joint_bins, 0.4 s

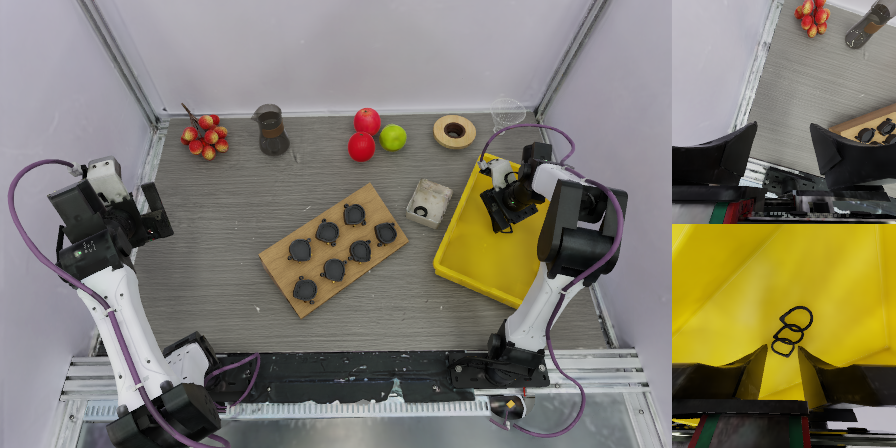R joints -15 109 69 -35 -9 -41, 357 -396 20, 27 9 -96, 46 -89 4, 50. L joints 30 52 60 -49 12 6, 235 406 253, 75 19 -63, 29 -96 5, 84. Camera -173 15 951, 50 1 -87, -1 -100 -2

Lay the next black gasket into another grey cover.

130 121 134 117 127 131 90 128 128 128 128 128 128 255
